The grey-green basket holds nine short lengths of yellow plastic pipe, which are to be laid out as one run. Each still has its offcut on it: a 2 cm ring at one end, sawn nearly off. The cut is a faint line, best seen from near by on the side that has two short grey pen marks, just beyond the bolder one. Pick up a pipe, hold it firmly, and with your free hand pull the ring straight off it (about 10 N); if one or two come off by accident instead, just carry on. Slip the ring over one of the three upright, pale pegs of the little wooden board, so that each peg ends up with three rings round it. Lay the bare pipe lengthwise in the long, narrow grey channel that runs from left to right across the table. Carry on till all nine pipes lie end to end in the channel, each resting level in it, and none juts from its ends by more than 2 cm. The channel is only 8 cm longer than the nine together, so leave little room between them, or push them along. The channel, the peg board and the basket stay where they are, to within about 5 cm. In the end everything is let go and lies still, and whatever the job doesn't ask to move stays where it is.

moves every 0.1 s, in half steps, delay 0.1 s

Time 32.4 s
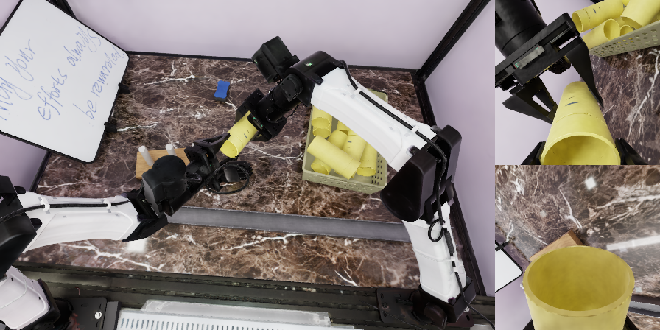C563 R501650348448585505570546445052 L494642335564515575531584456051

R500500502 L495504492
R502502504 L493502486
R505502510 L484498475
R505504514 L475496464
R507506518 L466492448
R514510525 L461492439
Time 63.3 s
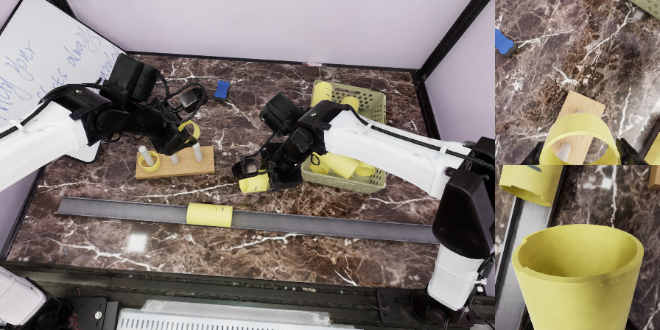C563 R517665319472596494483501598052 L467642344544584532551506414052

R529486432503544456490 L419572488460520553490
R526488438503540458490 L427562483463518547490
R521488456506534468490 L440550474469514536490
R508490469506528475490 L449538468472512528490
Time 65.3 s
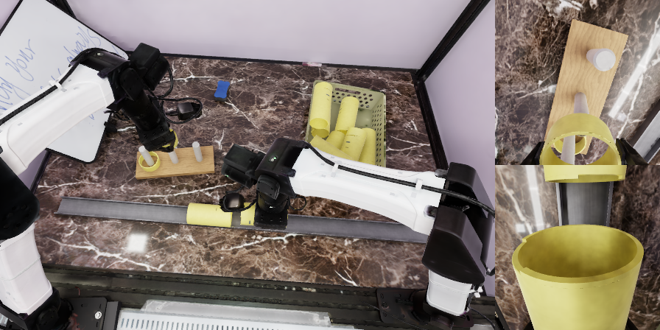C563 R517667301501600498510502600052 L454652346516598508540501408052

R496500504
hold
hold
hold
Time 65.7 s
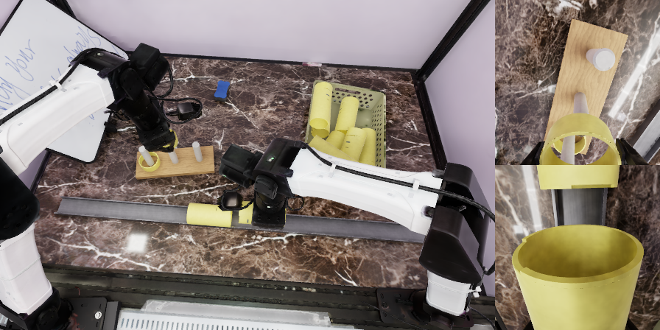C563 R517667302501600499511501599052 L454652345516598507540500408052

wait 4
R498506500 L502504502
R496512500 L500508502
R490524501 L500524502
R486536499 L500534502
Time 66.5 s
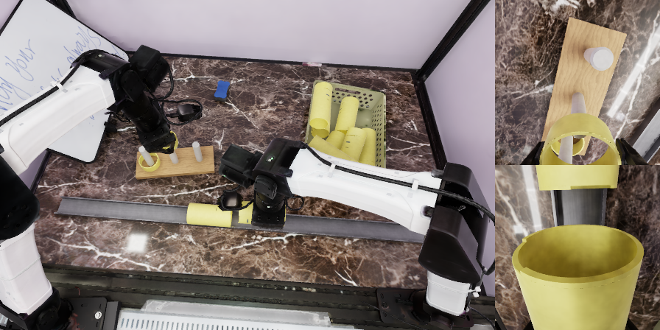C563 R516668302501600499511501599052 L454654345516598506539499408052

R480544499 L500550504
R474546500 L503556508
R468536500502502502490 L505562514508500497490
R460526501504502502490 L507566518508500495490
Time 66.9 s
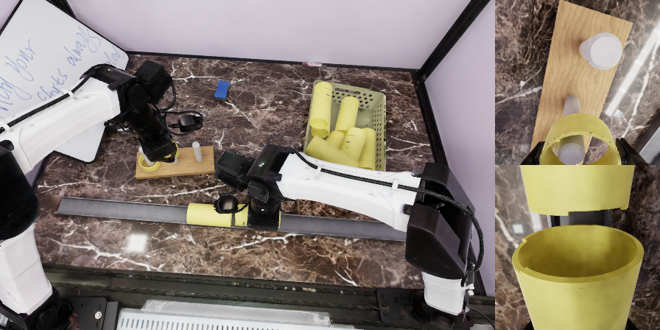C563 R514675302503600498510501599052 L453664343515599504539498408052

R444510506510502503490 L507562520508500495490
R432500509516500503490 L507558520508500495490
R426498509522502500490 L507542518508500497490
R428498509524502498490 L505528518508500497490
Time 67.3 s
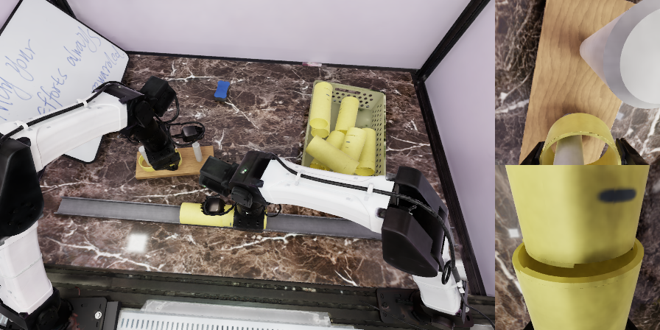C563 R503676303499600505510495599052 L453673343516599504539498408052

R434500509524502494490 L505514518508500497490
R439500511525504492490 L505508514
R445500512525504492490 L503506510
R453500511523504492490 L501504508
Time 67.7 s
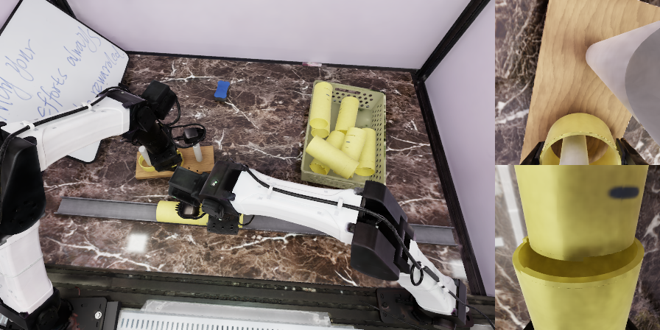C563 R489676304499599517509484598052 L454675344517598507539500408052

R471500508519504491490 L500504506
R485502509517504491490 L500504506
R503504508511504491490 L498504504500500500522
R513504507507504491490 L498502504500500500522
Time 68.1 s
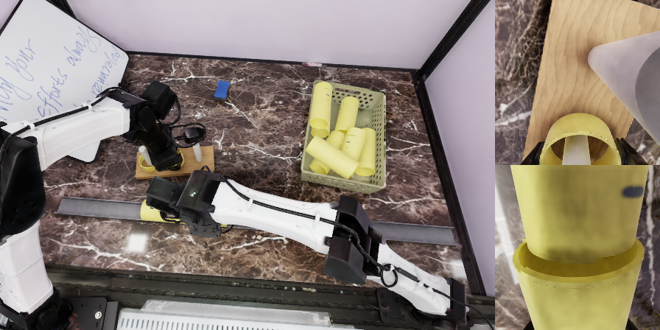C563 R483677305500597524510476597052 L454675344517598507539500408052

R514500505506504494490 L498494504500500500521
R510500505506502496490 L500486504
R508500505504502496490 L500472504
R508500503 L500456504
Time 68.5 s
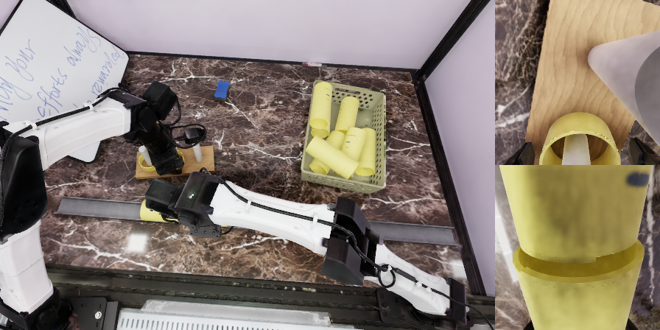C563 R484677305502597525510475596052 L454676344517598507539500408072

R506500502502500496514 L500438506
R504500502502500498514 L501420508
R502488498502500500513 L501412508
R500478494 L498406504
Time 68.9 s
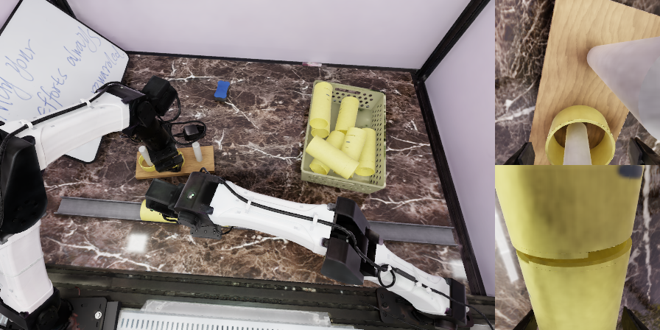C563 R484677305503596527510473596064 L454671345517598506539499408072

R499450484500504506500 L498402500
R496422478501506512500 L498398498506500498500
R509402481501514516500 L505396492509500489500
R519376487502520522500 L511392487511500483500
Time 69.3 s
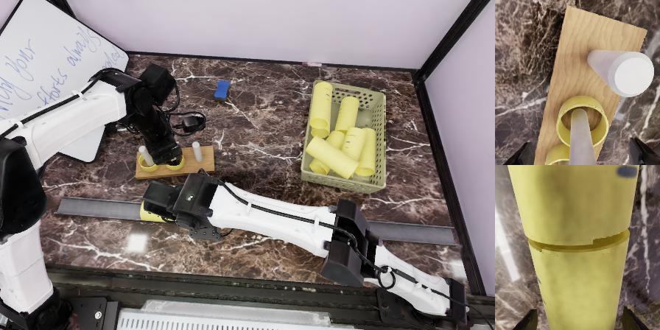C563 R485674303504596527512473596064 L455663345516599505539498408072

R541370507502524524500 L523396482516502473500
R562384524499524520500 L530402478517502465500
R564418529497522514500 L530420478517502465500
R567448543495520510500 L533432480515502465500
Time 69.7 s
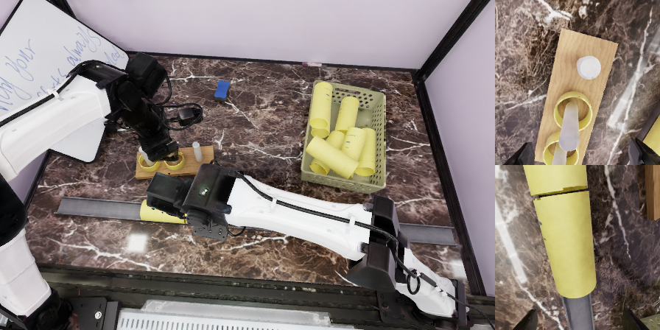C563 R492657303499596528523473593064 L457653341528596510538498407072

R570468551495520508500 L537436485517502463500
R576472549493518509500 L541438487517500461500
R553468534495512512500 L533442492516500467500
R549458535495510514500 L538436493517500465500
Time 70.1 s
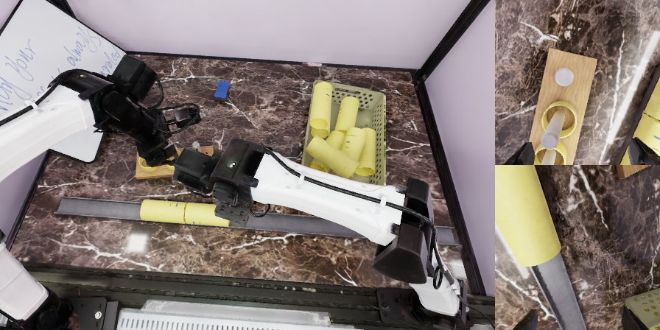C563 R504656311505596526532473591064 L460649338540591513536497407072

R551458534495510514500 L540434493519500464500
R565464539493510513500 L541434485519500460500
R552470528493506511500 L533436490518500467500
R557466534493508511500 L536430493519500464507
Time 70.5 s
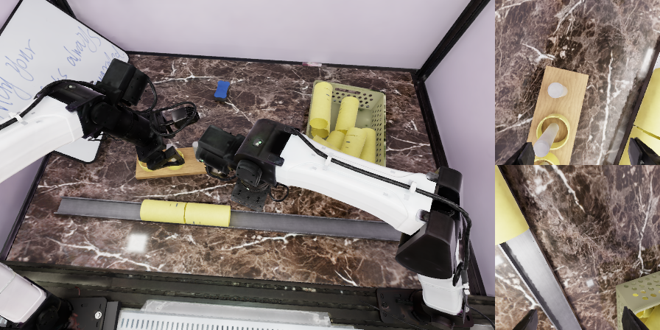C563 R513652317505597525539475588064 L463646336551584517536497407072

R557466534493508513500 L540432493519500462507
R571468535493508511500 L543434485519502458505
R556470524493504509500 L537436487515502465500
R558468530495506510500 L541430489517502463507
